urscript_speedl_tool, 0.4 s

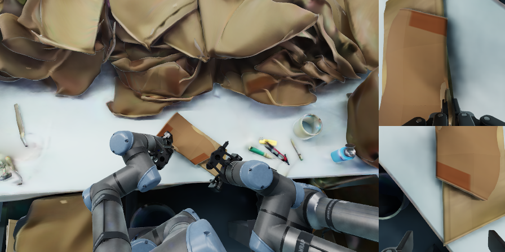R 141 1000 132, -20 97 15, 60 0 80, 88. L -44 1058 236, 44 88 15, -55 40 -73, 9. Camera 1096, 3 95 30, 100 -3 0

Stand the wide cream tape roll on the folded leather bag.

speedl(in_tool([0.000, 0.002, 0.001, -0.01, 0.00, 0.01]), a=5) # right
rq_move(0) # right
speedl(in_tool([0.000, 0.000, 0.000, 0.00, 0.00, 0.00]), a=5) # left
rq_move(254) # left
